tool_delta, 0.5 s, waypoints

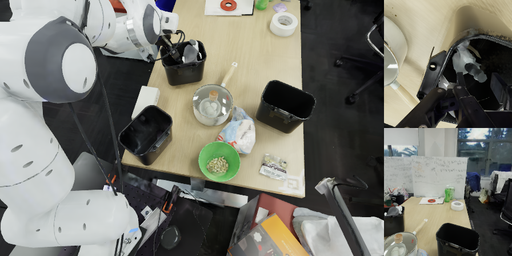R -81 707 684, 29 94 17, -55 2 84, 40. Camera 885, -1 90 44, 100 1 0

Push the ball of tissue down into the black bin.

R497504517501499503460
